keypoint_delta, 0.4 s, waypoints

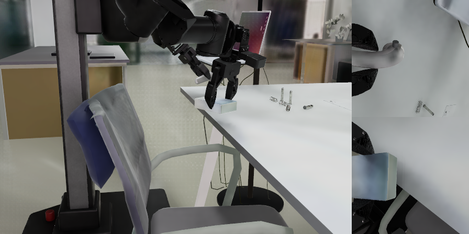R 145 272 1237, -12 97 22, -73 6 -68, 75. L 145 249 1745, 66 75 7, 34 -22 -91, 34. Camera 333, 0 24 97, 100 0 0

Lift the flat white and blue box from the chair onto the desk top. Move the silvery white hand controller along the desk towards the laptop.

R573499631457502475533499517 L480511618488509531511493469
